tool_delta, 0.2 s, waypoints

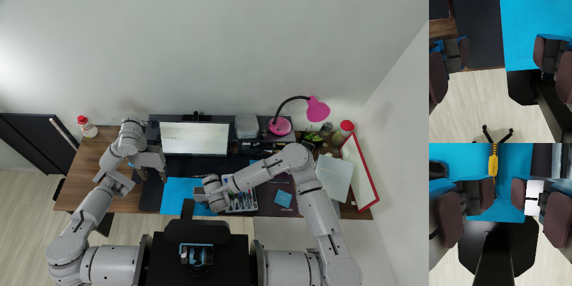R -14 1279 477, -1 99 17, 100 1 -2, 31. L -295 1127 551, 0 100 0, 99 0 -16, 93. Camera 1334, 1 82 57, 100 -1 0

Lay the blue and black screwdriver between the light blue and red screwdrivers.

R507515492500501500537 L500500500500500500504
